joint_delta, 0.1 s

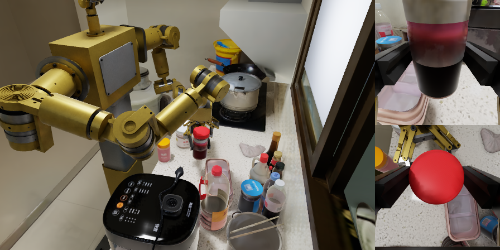R joints -11 78 33 -65 83 91 -38, 390 7 255, -9 46 -88, 98 21 1, 70. L joints 85 82 -49 -103 -24 24 15, 391 -4 177, 44 -88 -18, -89 -45 0, 65. Camera 626 -814 873, -28 78 -56, 94 34 0

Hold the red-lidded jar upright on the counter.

R510500506502506509502460 L500503497491505509497459
